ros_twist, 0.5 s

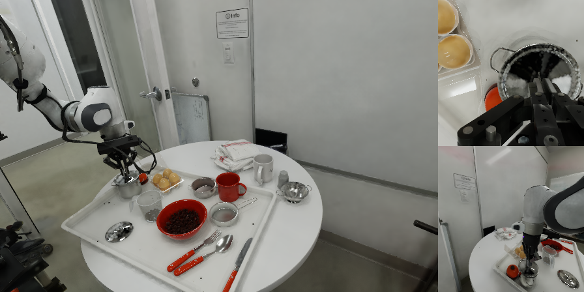R 585 264 107, -1 1 -100, -85 53 2, 3. Camera 149 -517 598, 72 52 -46, 54 -84 -9

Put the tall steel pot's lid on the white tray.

twist: {linear: {x: -0.131, y: -0.019, z: 0.035}, angular: {x: 0.00, y: 0.00, z: 0.00}}
gripper: {position: 0.000}
